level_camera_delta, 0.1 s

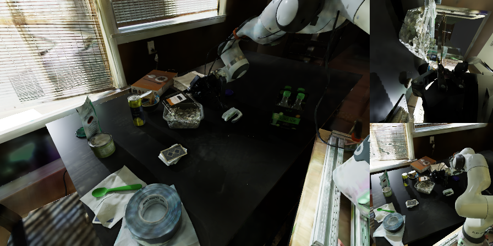R -7 410 796, -86 15 -48, -5 -97 -22, 3. Camera 530, -2 60 80, 100 3 0

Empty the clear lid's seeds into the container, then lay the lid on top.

R502512500499498500497
